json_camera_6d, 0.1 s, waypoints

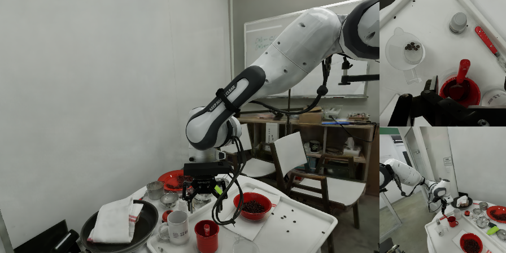R 52 282 673, 5 100 -3, -100 5 6, 84. Camera 628, -7 -97 -24
{"arm": {"position": [0.052, 0.282, 0.673], "rotation": [-0.059, -0.028, -0.998, -0.997, 0.053, 0.058], "gripper": 0.084}}

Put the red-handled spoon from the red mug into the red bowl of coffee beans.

{"arm": {"position": [0.052, 0.290, 0.675], "rotation": [-0.061, -0.025, -0.998, -0.997, 0.055, 0.059], "gripper": 0.073}}
